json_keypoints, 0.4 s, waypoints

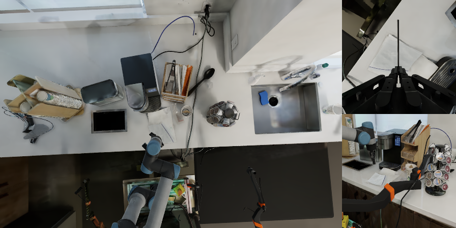R 461 -35 164, 13 -1 -99, 77 63 9, 3. Camera 547 -138 1470, 6 0 -100, -7 -100 0
{"arm": {"points": [445.5, -33.6, 282.8, 452.0, -42.1, 162.7, 469.8, -27.6, 164.9]}}

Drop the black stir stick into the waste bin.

{"arm": {"points": [579.6, 110.8, 243.8, 577.5, 106.9, 123.5, 594.5, 117.9, 124.5]}}
